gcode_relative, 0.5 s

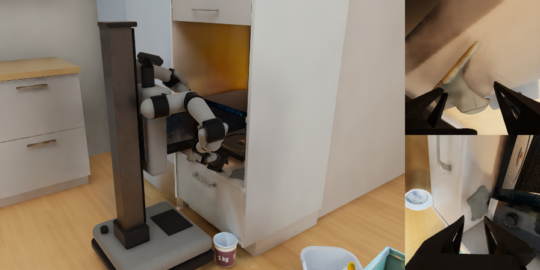R 300 -170 73, 73 15 -67, 65 15 74, 41. L 385 119 16, 1 3 -100, -48 -88 -3, 89. Camera -739 -1424 840, 55 76 -34, 81 -58 0

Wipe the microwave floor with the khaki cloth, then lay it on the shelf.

T1 G91 G1 X0.0 Y0.0 Z0.0 A0.0 B0.0 C0.0 S42.1
T2 G91 G1 X-6.7 Y24.5 Z48.0 A-0.5 B-0.1 C4.4 S89.1
